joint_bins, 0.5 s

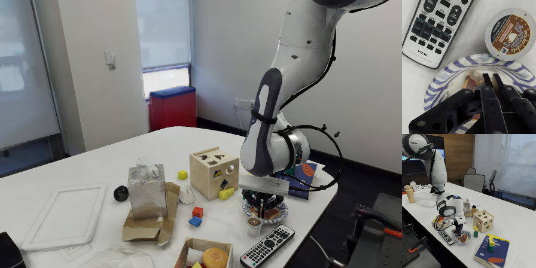R joints -10 48 -3 -127 14 176 42, 473 -140 36, 0 -1 -100, 94 34 0, 7. Camera 154 534 599, 60 -71 -36, -77 -64 -2

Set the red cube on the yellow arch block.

144 104 117 129 127 103 137 23
